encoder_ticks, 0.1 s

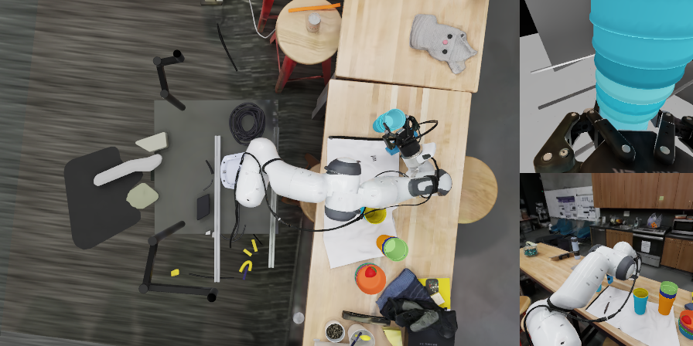R joints -15 52 13 -86 70 50 -131, 508 200 246, -54 72 44, -79 -61 2, 72. Camera 54 -4 2015, -2 0 -100, 100 0 -2
1882,2641,2200,1066,2848,2616,562,72

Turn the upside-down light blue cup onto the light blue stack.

1888,2651,2196,1085,2828,2615,549,31
